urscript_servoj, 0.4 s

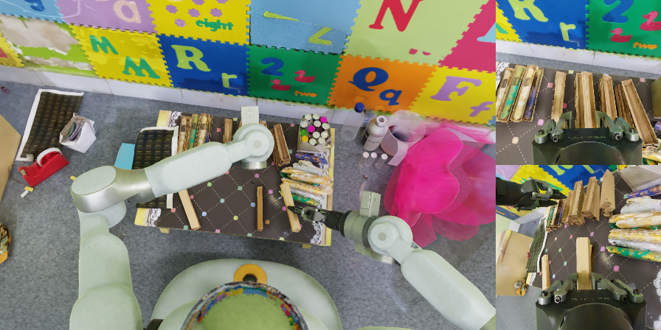R joints -59 22 -10 115 106 -28 5, 383 -108 122, 36 71 -61, 17 -69 -70, 23. L joints 3 -69 48 -86 -123 18 -81, 587 36 114, 46 8 -89, 12 -99 -2, 39. Camera 27 1 1249, 39 2 -92, 7 -100 1
servoj([-1.0313, 0.3868, -0.1779, 2.0007, 1.8534, -0.4854, 0.0949]) # right
rq_move(197) # right
servoj([0.0602, -1.2128, 0.8404, -1.5034, -2.1528, 0.3095, -1.4055]) # left
rq_move(156) # left

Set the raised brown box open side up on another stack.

servoj([-0.9686, 0.4120, -0.2456, 1.9359, 1.8916, -0.4718, 0.0026]) # right
rq_move(205) # right
servoj([0.3199, -0.7664, 0.7112, -1.9655, -2.1911, 0.0774, -0.9060]) # left
rq_move(154) # left
